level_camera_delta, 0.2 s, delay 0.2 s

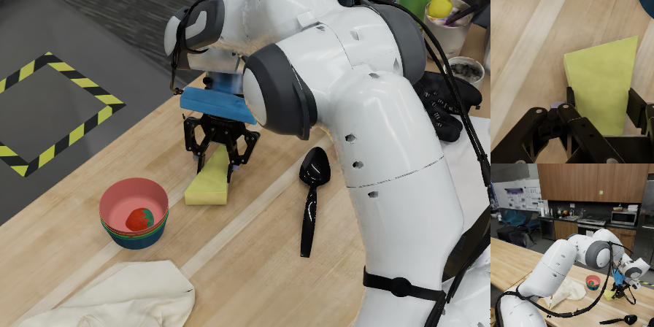R -56 1126 945, -16 87 -47, -96 -2 28, 53. Camera 1157, 0 76 65, 100 0 0

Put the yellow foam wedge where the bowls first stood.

R504502499499502496467
